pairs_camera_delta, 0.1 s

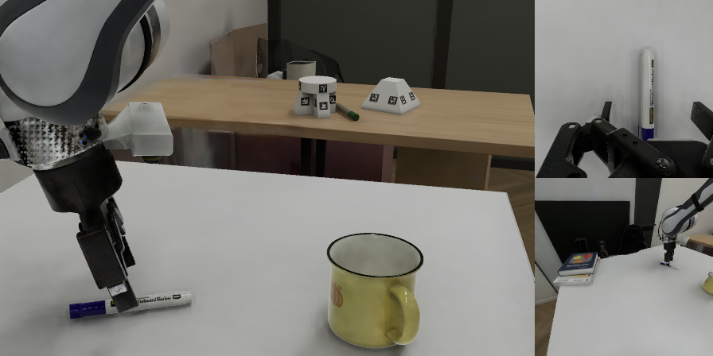R -151 119 680, 27 88 39, 23 33 -91, 88. Camera 381, 0 -94 -35

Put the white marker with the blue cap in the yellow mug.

position x=-6 y=+11 z=+4 rotation rx=-0.2 ry=-0.9 rz=+1.2 grip=+1
